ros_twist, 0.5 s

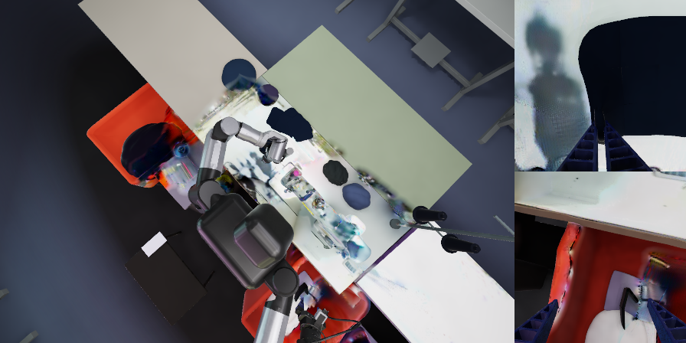R -11 -485 144, 51 20 -83, 27 -96 -7, 87. L 364 213 50, -1 16 -99, 100 1 -1, 9. Camera 116 51 1334, 10 11 -99, 74 -67 0

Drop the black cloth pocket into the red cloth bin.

right_twist: {linear: {x: 0.167, y: 0.171, z: 0.127}, angular: {x: 0.28, y: -0.46, z: 0.62}}
right_gripper: {position: 0.088}
left_twist: {linear: {x: -0.004, y: -0.002, z: 0.153}, angular: {x: -0.04, y: 0.00, z: 0.00}}
left_gripper: {position: 0.000}
